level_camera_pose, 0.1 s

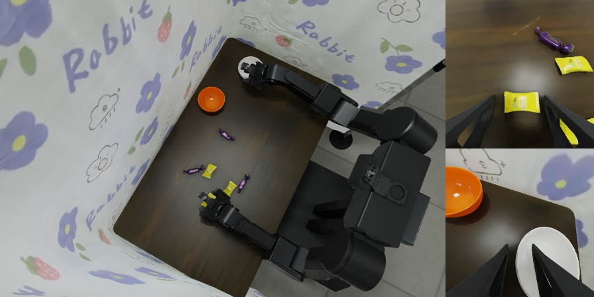R 106 1223 641, -62 72 32, 27 -19 95, 39. L -54 1271 99, -50 78 36, 59 0 81, 84. Camera 1291, 1 97 25, 100 -1 0
R527806410438572532527481595039 L486818275450578536559500581084

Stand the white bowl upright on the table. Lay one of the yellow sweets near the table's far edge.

R528809410439573531526481595041 L487821275450579536559500581084
